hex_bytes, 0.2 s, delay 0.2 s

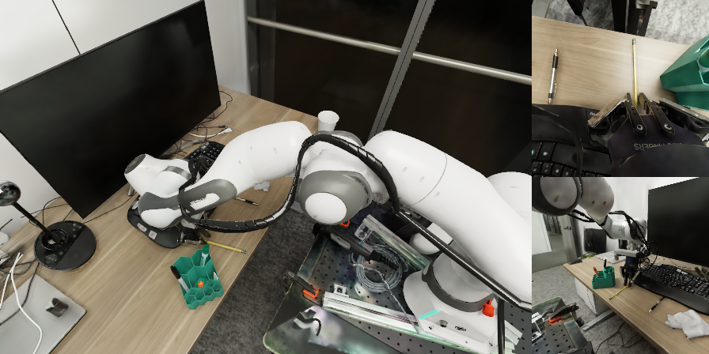R -200 821 445, 38 92 -11, -28 0 -96, 26. Camera 837, 0 76 65, 100 0 0

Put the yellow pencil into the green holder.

80C7FD7E97FB8057FFFFF
